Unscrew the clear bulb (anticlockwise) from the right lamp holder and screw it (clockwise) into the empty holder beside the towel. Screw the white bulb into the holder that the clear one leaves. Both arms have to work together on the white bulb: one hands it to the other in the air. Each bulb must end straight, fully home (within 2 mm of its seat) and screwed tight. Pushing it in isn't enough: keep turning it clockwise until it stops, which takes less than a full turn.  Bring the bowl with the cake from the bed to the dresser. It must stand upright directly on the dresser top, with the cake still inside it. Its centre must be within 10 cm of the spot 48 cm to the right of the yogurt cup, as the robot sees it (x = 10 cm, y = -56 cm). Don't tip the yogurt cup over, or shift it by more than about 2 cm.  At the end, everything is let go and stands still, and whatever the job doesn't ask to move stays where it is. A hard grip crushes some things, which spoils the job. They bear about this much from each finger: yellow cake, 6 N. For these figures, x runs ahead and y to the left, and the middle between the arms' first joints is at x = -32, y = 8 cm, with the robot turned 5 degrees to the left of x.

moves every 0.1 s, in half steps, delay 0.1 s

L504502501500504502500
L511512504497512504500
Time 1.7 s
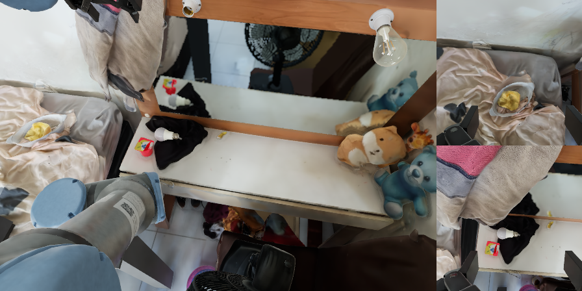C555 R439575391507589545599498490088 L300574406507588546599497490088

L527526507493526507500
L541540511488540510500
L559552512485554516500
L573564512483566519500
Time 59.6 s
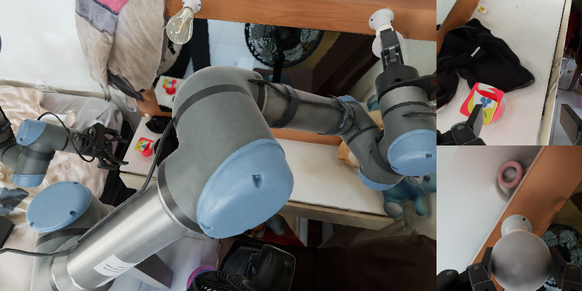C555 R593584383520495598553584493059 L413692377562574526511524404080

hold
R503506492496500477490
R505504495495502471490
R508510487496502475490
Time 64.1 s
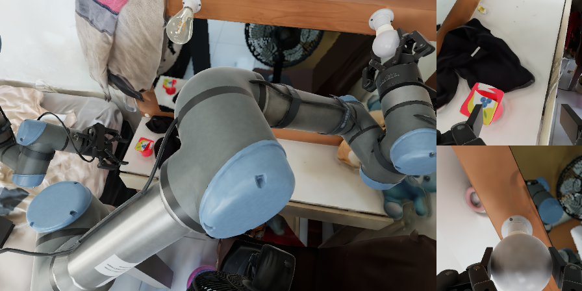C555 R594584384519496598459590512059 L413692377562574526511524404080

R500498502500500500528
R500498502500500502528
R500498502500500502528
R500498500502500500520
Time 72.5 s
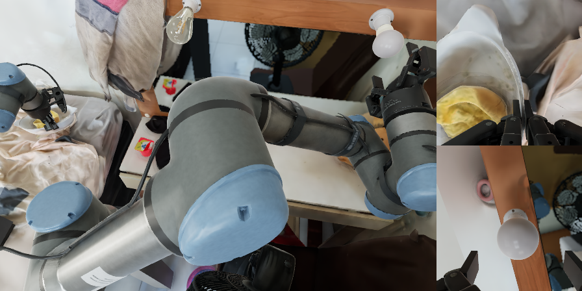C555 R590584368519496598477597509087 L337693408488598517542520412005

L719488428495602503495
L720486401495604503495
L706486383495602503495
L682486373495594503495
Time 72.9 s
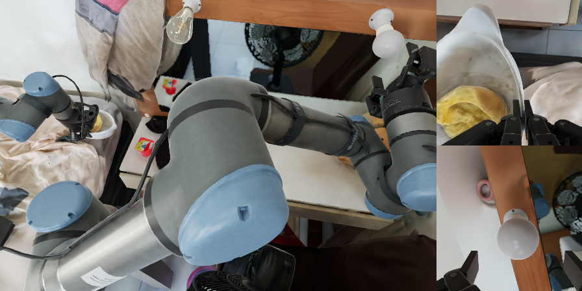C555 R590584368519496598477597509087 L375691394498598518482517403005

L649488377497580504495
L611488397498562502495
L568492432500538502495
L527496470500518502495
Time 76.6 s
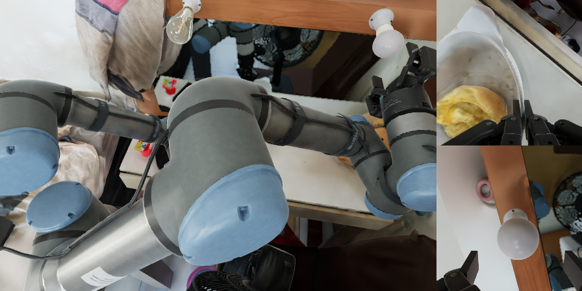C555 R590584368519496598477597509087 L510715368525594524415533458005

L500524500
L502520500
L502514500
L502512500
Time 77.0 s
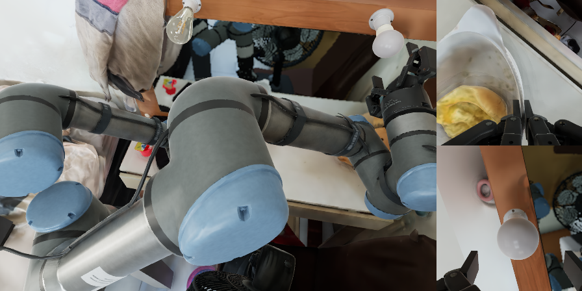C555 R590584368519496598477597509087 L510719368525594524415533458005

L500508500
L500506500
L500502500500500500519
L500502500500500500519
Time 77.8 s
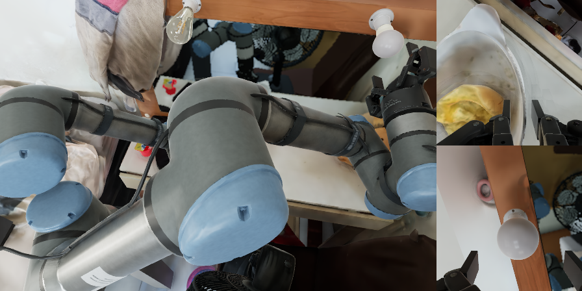C555 R590584368519496598477597509087 L510720368525594524415533458024

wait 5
L497490495
L493478493
L491466492
L495460493
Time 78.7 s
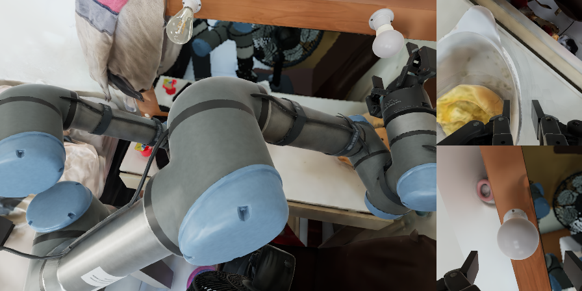C555 R590584368519496598477597509087 L509719367524594524415532458024

L495462493
L493462493
L495466495
L497466495500500498540
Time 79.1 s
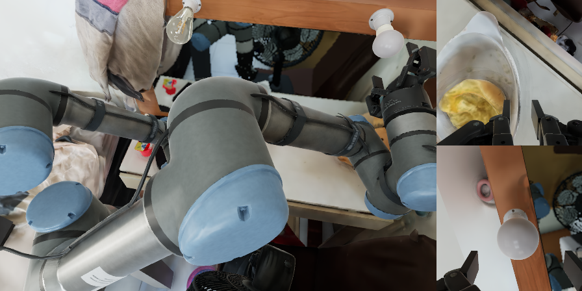C555 R590584368519496598477597509087 L507713366524594524415532458024

L498464498500500498540
L498460498500500498540
L500460498500500498540
L498462498500500500540
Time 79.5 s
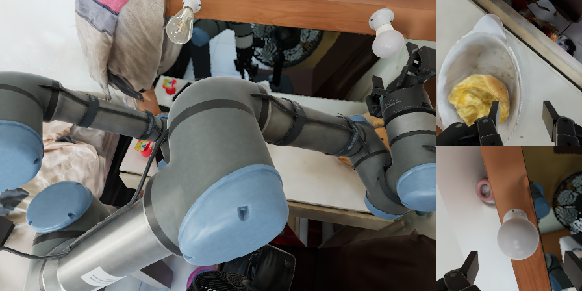C555 R590584368519496598477597509087 L507708365524594524415533458054

L498460498500500500528
L498466498500500500516
L500478498
L502490500
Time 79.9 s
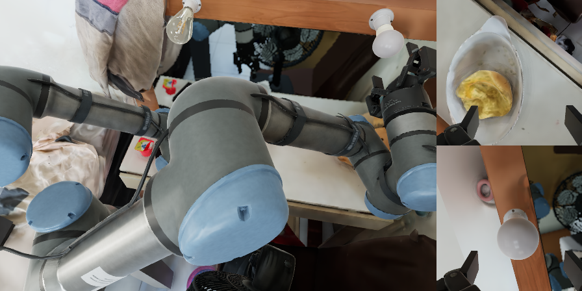C555 R590584368519496598477597509087 L506702365524594524415532458088

L502494500
L502492500
L502494500
L502494500
L502496500
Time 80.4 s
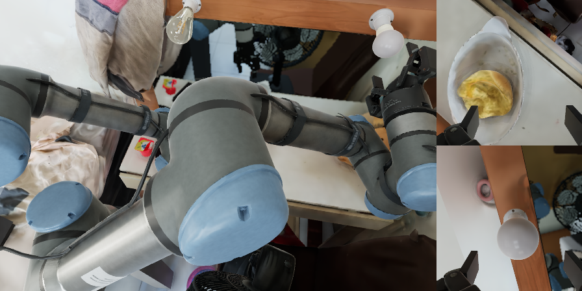C555 R590584368519496598477597509087 L506702365524594524415532458088

L502496500
hold
hold
hold
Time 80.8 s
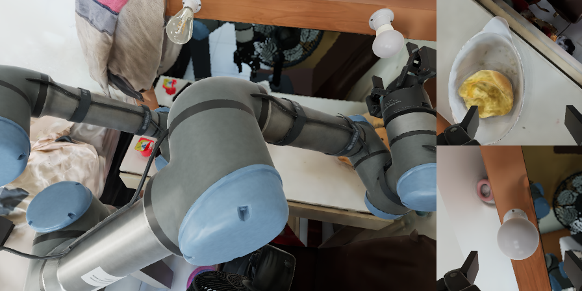C555 R590584368519496598477597509087 L506701365524594524415533458088

hold
hold
hold
hold
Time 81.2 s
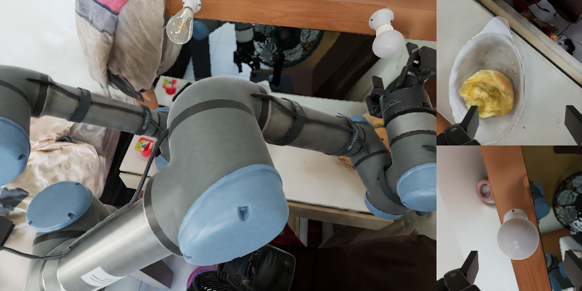C555 R590584368519496598477597509087 L507701365524594524415533458088

hold
hold
hold
hold
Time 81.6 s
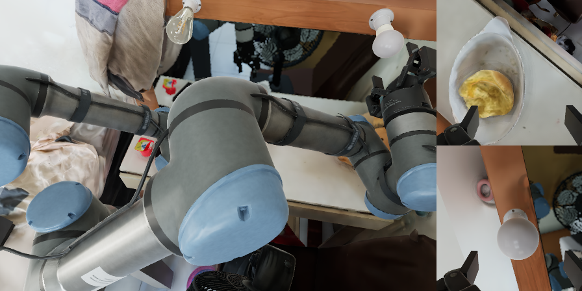C555 R590584368519496598477597509087 L507701365524594524415533458088

done
